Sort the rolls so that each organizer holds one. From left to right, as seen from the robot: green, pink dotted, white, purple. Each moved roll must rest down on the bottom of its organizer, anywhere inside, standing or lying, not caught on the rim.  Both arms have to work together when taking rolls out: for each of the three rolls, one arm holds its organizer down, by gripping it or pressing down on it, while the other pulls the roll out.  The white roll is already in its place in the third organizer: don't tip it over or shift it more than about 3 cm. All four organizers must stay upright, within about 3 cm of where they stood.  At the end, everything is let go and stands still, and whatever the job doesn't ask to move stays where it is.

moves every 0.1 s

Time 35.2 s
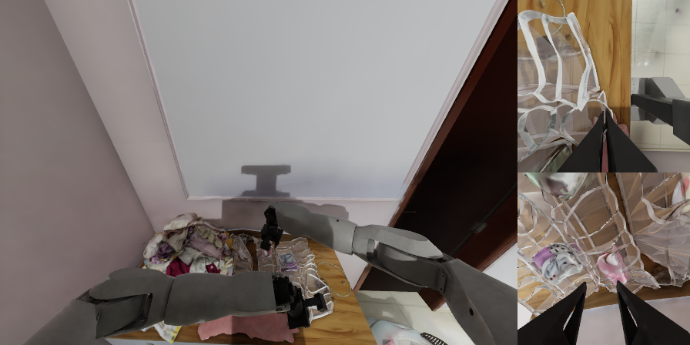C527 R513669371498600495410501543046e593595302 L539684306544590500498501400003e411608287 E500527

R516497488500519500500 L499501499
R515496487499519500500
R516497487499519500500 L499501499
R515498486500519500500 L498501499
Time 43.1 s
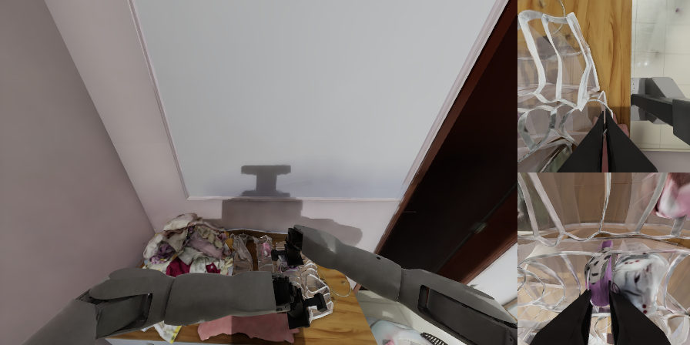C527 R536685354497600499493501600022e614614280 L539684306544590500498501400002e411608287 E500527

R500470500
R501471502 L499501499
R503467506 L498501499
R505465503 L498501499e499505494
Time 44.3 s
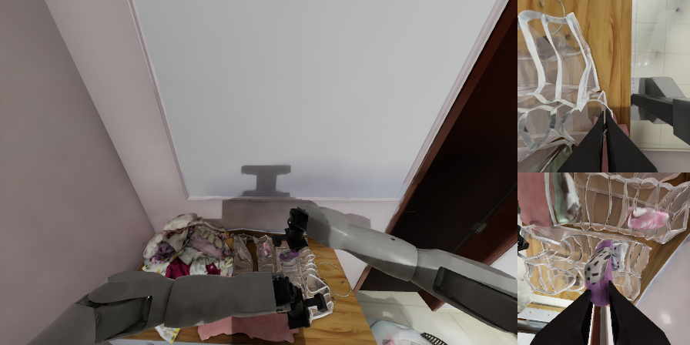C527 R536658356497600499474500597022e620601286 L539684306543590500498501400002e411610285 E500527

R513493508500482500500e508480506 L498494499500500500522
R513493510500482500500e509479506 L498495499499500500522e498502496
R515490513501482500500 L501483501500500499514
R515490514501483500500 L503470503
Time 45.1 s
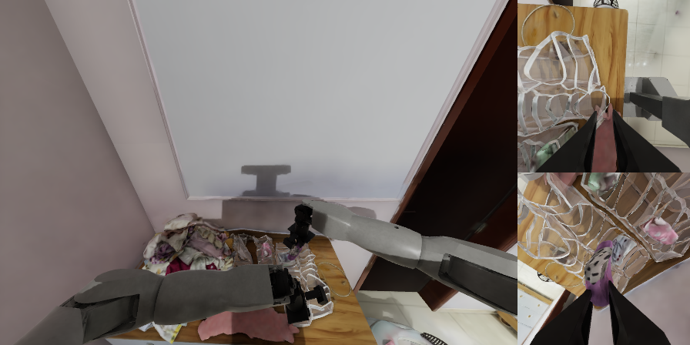C527 R544657360498600496432502573022e624592289 L535671306542591501503499400024e407606285 E500527

R512491512501484500500 L479479524499485500505
R509490511502490501500 L483483523501489500500
R510494508501490500500 L482484525501489500500
R511496507500486500500 L479484525500486500500e485482500
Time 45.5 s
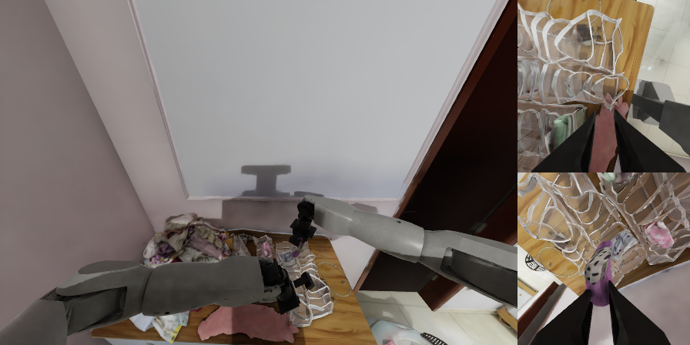C527 R547654363498600496419500559022e625588290 L527669314538592507522498402028e402599286 E500527

R509497506500489500500 L484485519500489499500
R510496507501490500500e504486503 L482484524501489499500
R511494509501486500500e505484503 L479485526500485499500
R510491509501489500500 L484487519500488499500e490486499
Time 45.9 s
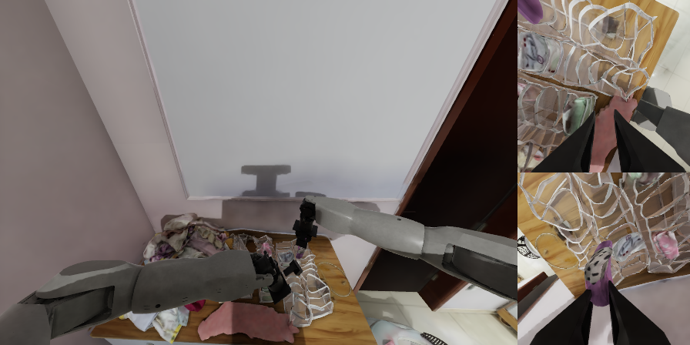C527 R550654365500600496410501543022e626585291 L518667321535593513539498408028e397596284 E500527

R509491510501489501500 L481488520500488500500e489485499
R510494508500486501500 L480484525500486499500
R509496506500490500500 L487481526501489498500
R510497507501490500500 L482486523500488499505
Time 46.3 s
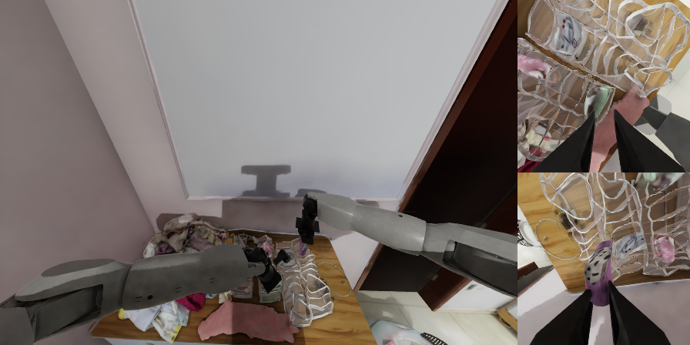C527 R552652367499600496404500527022e626583291 L510665329530594518554499416029e393593283 E500527

R509498507501485500500 L479489521499484500505e490485499
R508498505500489500500 L485489517500488499500e492481503
R508510505500493500500 L484483526502488499500
R507522506500493501500 L482478534502484499500
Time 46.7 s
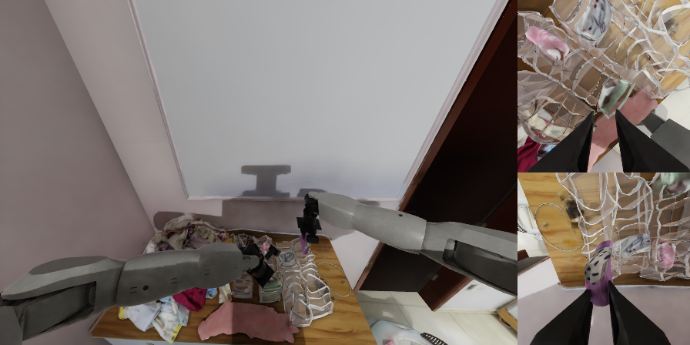C527 R555654370499600497401500512022e626582291 L501665335524595520569498428032e391590283 E500527

R506519503500495500500 L486484524501488499500
R504512498e500499500 L488488524501488499500
R498502498e500495502 L488489529500484499500e501489507
R498494502 L490490538500481499500e507489513
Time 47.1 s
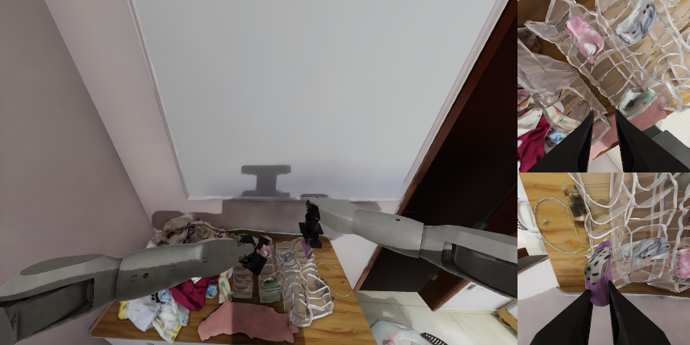C527 R558660369501600496400502509022e626584291 L493666344517596523583499444032e391589283 E500527

R497492504 L494487545501481500500
R498495502 L506486546502482499500
R499498500 L513490542501483498500
L514491528501489498500
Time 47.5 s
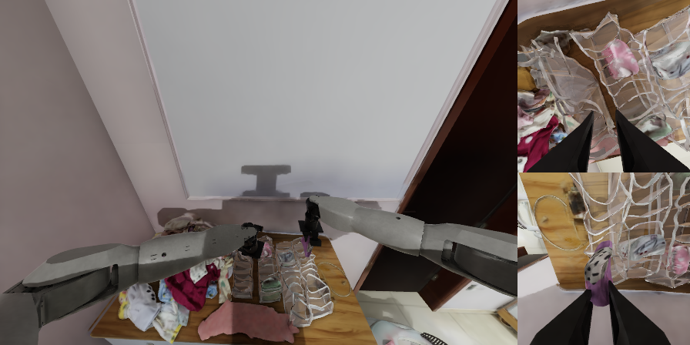C527 R558659370501600497400501509022e626583291 L490666359508596526594501466032e397588288 E500527

L512492526501490498500e518495516
L511492527501489498500e518494516
L508490532502488499500
L512488521502493498500
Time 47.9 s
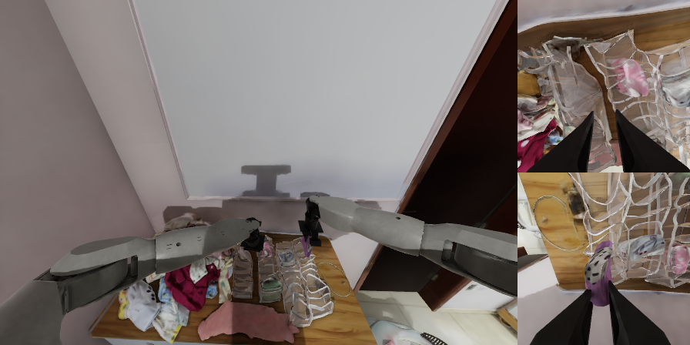C527 R558659370500600497400501509022e626583291 L491668367503597526598503481032e403589293 E500527

L512493511500497498500
L509498508499498499500
L507501508499498500500
L509499506
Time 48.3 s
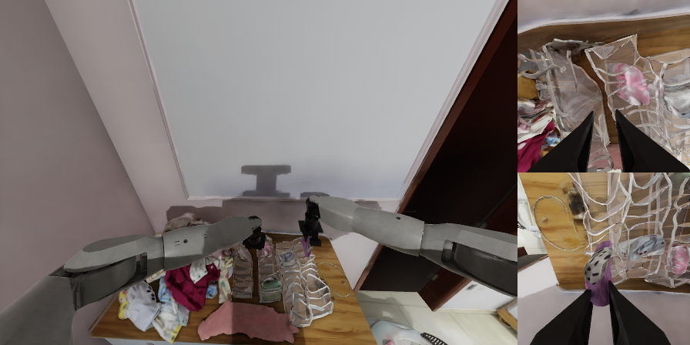C527 R558659370500600496400501509022e626583291 L491670370500597524599504484032e406590295 E500527

L510498504499500499500
L509498504499500499500
L509497505499499499500
L509497505
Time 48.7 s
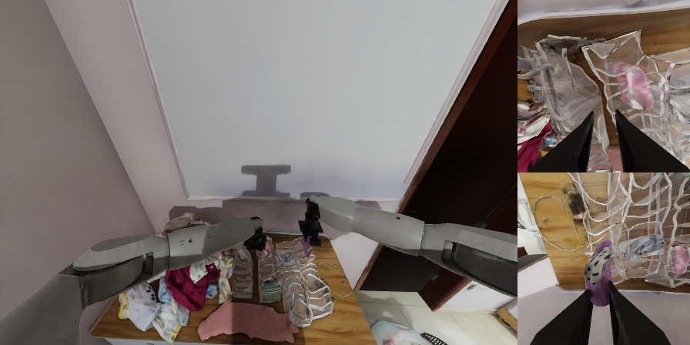C527 R558659370500600496400501509022e626583291 L492673370498598522599505485032e409591296 E500527

L509495504
L508493503
L508491503
L508490504
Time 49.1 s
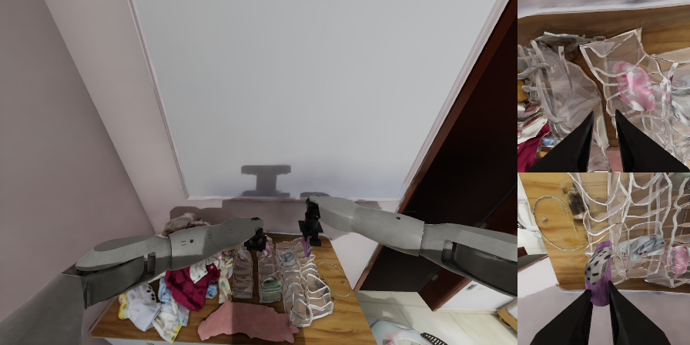C527 R558659370500600496400501509022e626583291 L492674370498598521599505485032e409591296 E500527

L506492504
L504494503
L503496501
L502497501
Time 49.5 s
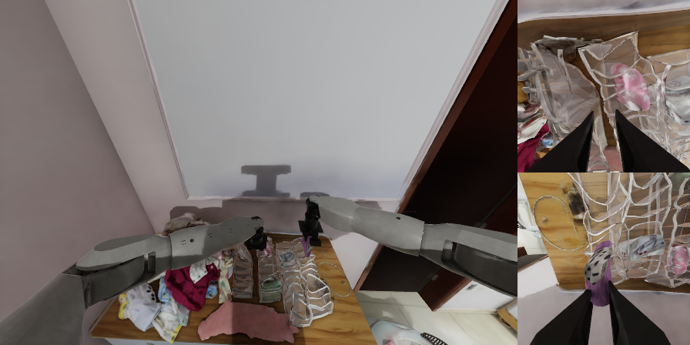C527 R558659370500600496400501509022e626583291 L493673370499598521599504485032e410591296 E500527

L501497501
L500498501
hold
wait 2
R498513500 L500513496497499502500
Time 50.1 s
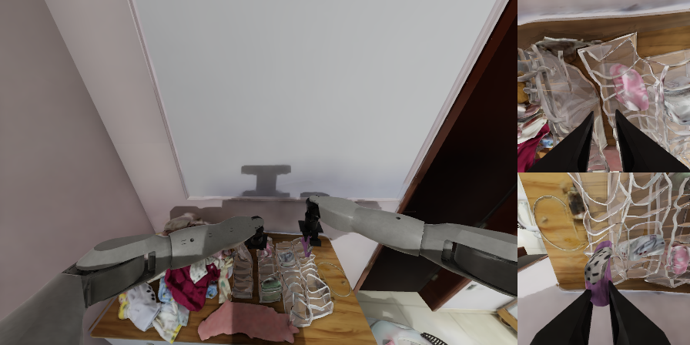C527 R557659370500600497400500509022e626584291 L493673371500598521599504485032e410591296 E500527

R497528500 L501526491494498503500
R498536500 L502529492494498504500
R499539496 L502524494495500504500
R499528497 L502513499497500502500
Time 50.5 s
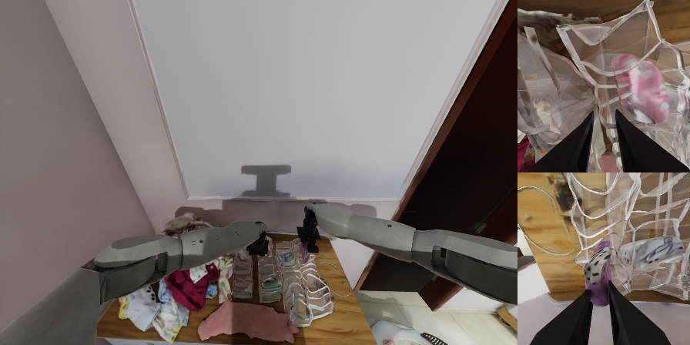C527 R557672370500600496400500509022e623588291 L494682368495599515599507486032e415593298 E500527

R500520499 L501505501498500501495
R499514501 L500502499499500501495
R500512501 L499500499499500500490
R500512500 L499499499500500500490
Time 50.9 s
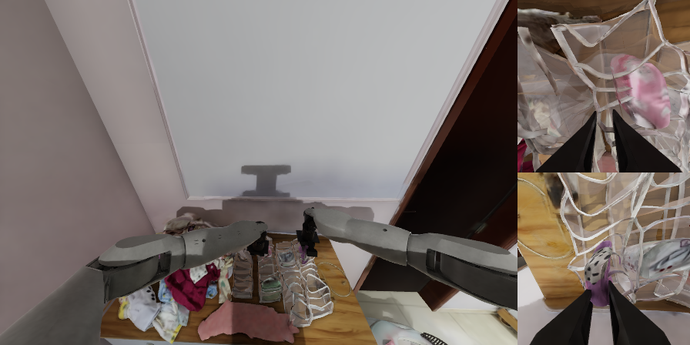C527 R557677371499600497400500509022e622591291 L494683368494599513599507486021e416593299 E500527

R500511499 L499499500500500500490
R500508499 L498500500500500501491
R499507500 L499500500500500500492
R500507500 L499501500500500500493
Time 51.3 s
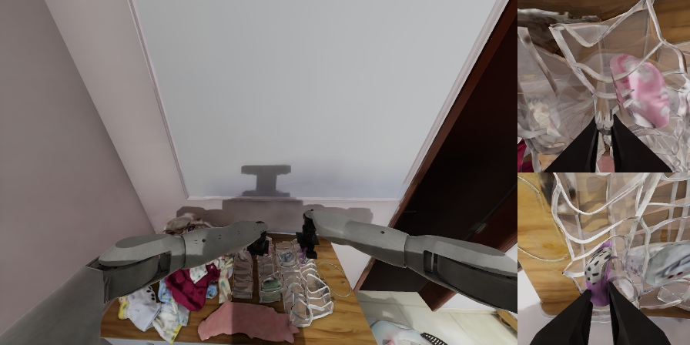C527 R557680371499600497400500510022e621592291 L494683368495599513599507486015e416593299 E500527

R500508500 L499501500500500500495
R499507499 L500502500500500500505
R500505500499499499519
R500502500500499499519
